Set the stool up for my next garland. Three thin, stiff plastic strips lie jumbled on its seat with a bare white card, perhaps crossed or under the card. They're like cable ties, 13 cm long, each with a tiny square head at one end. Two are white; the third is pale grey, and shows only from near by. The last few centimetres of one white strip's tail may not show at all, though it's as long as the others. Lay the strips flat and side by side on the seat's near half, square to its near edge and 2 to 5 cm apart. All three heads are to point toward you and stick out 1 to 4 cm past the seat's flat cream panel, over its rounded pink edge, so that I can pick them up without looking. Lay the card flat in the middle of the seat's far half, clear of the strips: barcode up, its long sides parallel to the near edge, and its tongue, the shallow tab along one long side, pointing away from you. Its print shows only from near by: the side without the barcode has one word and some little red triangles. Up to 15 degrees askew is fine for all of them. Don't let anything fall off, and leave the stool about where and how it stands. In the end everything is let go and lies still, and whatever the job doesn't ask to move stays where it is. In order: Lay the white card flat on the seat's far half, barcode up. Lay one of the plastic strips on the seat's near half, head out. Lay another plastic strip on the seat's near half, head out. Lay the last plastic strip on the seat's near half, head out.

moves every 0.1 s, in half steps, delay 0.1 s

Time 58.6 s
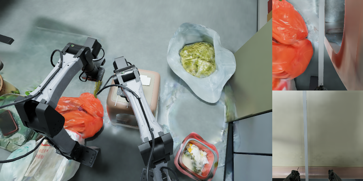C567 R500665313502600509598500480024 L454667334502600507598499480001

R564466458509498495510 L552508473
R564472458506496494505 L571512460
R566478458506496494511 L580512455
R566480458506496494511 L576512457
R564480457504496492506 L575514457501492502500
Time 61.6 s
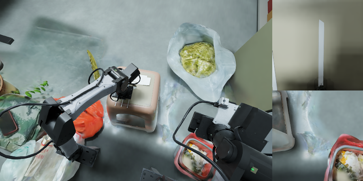C567 R570625274518589543594497466093 L487680316501600507598500481001

R501496502503490503500
R496498506503490503500
R492502507501490504500
R490502507501490504500
R490504507501490504500
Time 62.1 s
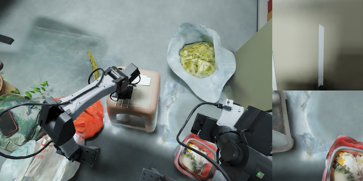C567 R571624273518588544594497467093 L487680316501600507598500481001

R490504507501490504500
R492504507501492504500
R494504506501494504500
R496504506
R497504505
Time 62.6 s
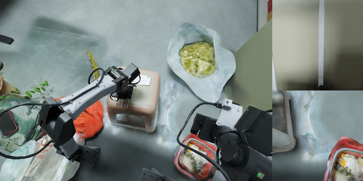C567 R570624273516588545595499470093 L488680317501600508598500481001

R499504503
R501504502
R503504501
R503504501
R503504501
R503504501
R503504501
R501504502
R501504502
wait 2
L499500498500500500514
L500500500500500500514
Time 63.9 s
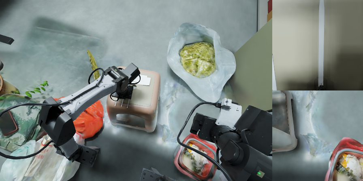C567 R570624274515588545596499470093 L488680317501600508598500481003

L499500498500500500508
hold
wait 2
L497482499
L497464499
L503444503
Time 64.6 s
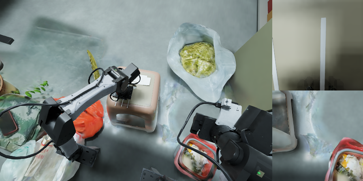C567 R570624274515588545596499470093 L487679316500600506598501481014

L507434508505500496500
L472430526514504491515
L436430543525508488515
L404422554532512488521
L386416557537516490514
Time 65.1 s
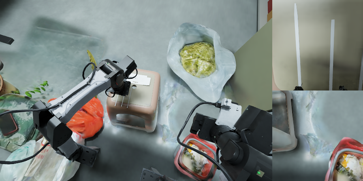C567 R570624274515588545596499470093 L483667320504599513598498480032

L385424554536520495521
L387434549533522498515
L389436548531522498506
L393434547533524498500
L433456526522520497500
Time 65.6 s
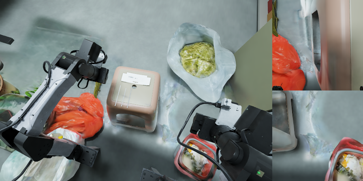C567 R570624274515588545596499470093 L460651334511593536597498475056

L472478505512518498500
L500494494504516499500
L504498492501512497500
L502498493501508497500
L500498494501506497500
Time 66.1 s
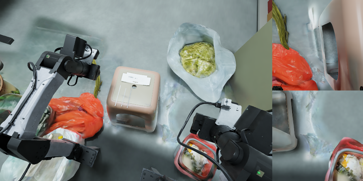C567 R570624274515588545596499470093 L454647337513590541595500469056

L500498494
L499498496
hold
hold
hold
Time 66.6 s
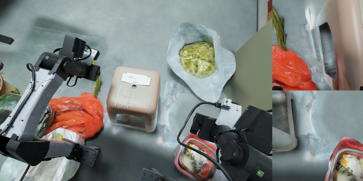C567 R570624274515588545596499470093 L454647336516590541594499466056

hold
hold
hold
hold
hold
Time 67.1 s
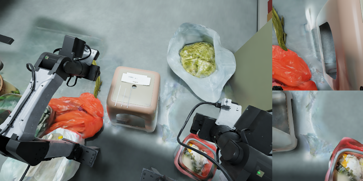C567 R570624274515588545596499470093 L454647336516590541594499466056

hold
hold
hold
hold
hold
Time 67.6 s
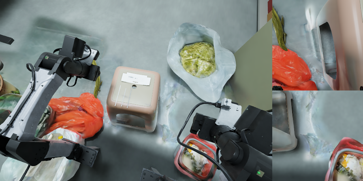C567 R570624274515588545596499470093 L454647336516590541594499466056

hold
hold
hold
hold
hold
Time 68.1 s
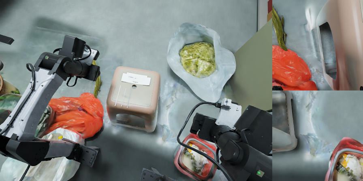C567 R570624274515588545596499470093 L454647336516590541594499466056

done
